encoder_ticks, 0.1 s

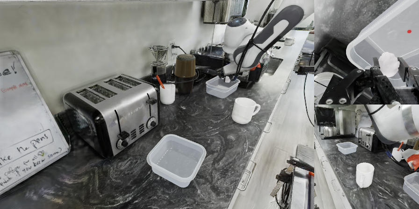R joints -27 30 -6 -109 -37 153 49, 571 -414 70, 9 -44 -89, 79 57 -20, 34. Camera 321 519 447, 55 -66 -52, -78 -63 -3
1735,2390,1978,813,1628,3788,2601,34

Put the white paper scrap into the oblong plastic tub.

1738,2434,1980,857,1631,3755,2584,0
